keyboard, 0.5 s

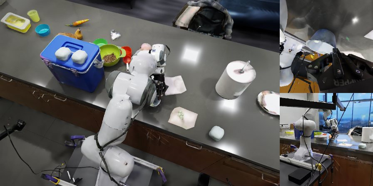R 129 1086 613, 4 69 -72, 93 25 28, 6. Camera 1141, 0 86 52, 100 0 0

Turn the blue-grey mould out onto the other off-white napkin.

> r9 x6
